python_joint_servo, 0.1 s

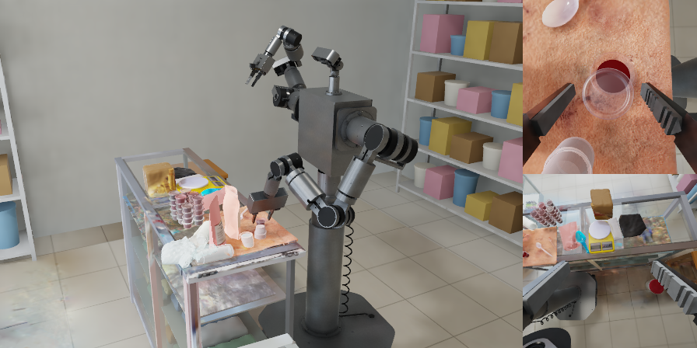R joints 101 28 140 112 123 -99 -136, 179 -515 483, 58 2 -82, -1 -100 -3, 78. L joints -113 -96 150 -106 -28 94 13, 343 87 44, 4 -46 -89, -100 -9 0, 62. Camera 952 1736 877, -32 -88 -34, -94 35 0
right.servo_j([1.760, 0.496, 2.440, 1.946, 2.151, -1.720, -2.382])
right.gripper.move(0.078)
left.servo_j([-1.975, -1.667, 2.619, -1.848, -0.482, 1.643, 0.230])
left.gripper.move(0.062)

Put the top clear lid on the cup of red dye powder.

left.gripper.move(0.058)
